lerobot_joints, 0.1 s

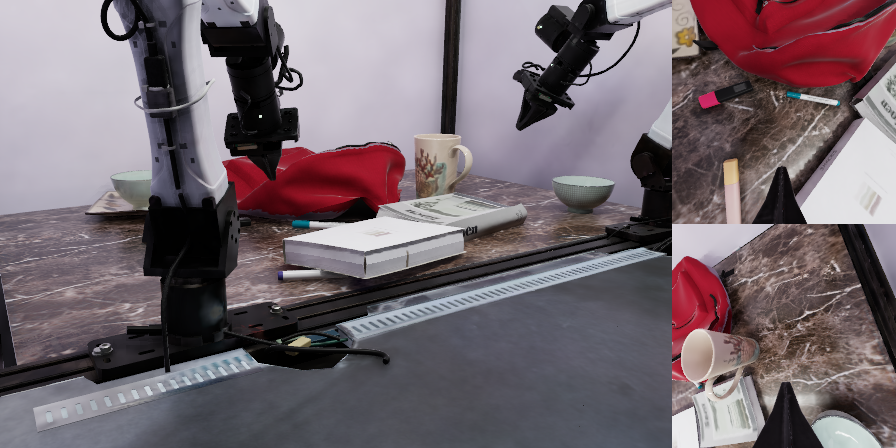R joints -1 66 52 -42 -12 17, 304 -383 160, 56 19 -81, -19 -92 -34, 0. L joints -38 76 51 -33 0 -8, 262 191 121, 41 -34 -84, -52 -85 8, 0. Camera -552 563 269, 83 -49 -25, -51 -86 -1
{"right_j1.pos": -0.7, "right_j2.pos": 65.7, "right_j3.pos": 52.2, "right_j4.pos": -41.7, "right_j5.pos": -12.4, "right_j6.pos": 17.0, "right_grip.pos": 0, "left_j1.pos": -38.2, "left_j2.pos": 76.3, "left_j3.pos": 51.5, "left_j4.pos": -32.6, "left_j5.pos": 0.1, "left_j6.pos": -8.4, "left_grip.pos": 0}

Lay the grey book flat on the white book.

{"right_j1.pos": 0.8, "right_j2.pos": 67.5, "right_j3.pos": 55.2, "right_j4.pos": -48.4, "right_j5.pos": -12.8, "right_j6.pos": 7.9, "right_grip.pos": 0, "left_j1.pos": -42.0, "left_j2.pos": 83.2, "left_j3.pos": 56.8, "left_j4.pos": -30.9, "left_j5.pos": 4.0, "left_j6.pos": -2.9, "left_grip.pos": 0}
